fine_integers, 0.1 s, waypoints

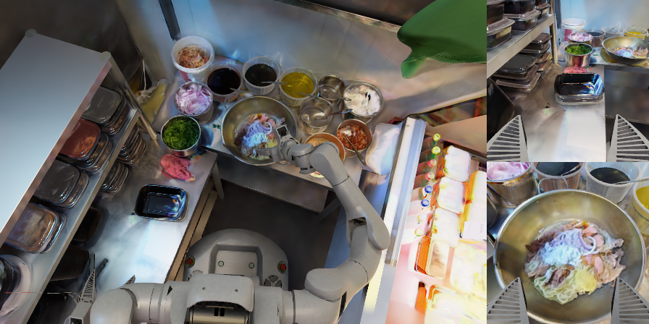R 590 -134 165, 48 26 -84, 47 -88 0, 119. L 52 380 276, 82 -7 -57, -9 -100 0, 119. Camera 53 -45 1407, 34 2 -94, 5 -100 0
59001,-13375,16507,-27985,-7083,-8354,11919,5162,37991,27635,27433,-1245,14396,11863

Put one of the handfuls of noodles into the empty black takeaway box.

59624,-13419,16753,-27973,-6991,-8518,11919,4724,38267,27706,27341,-1190,14537,11862
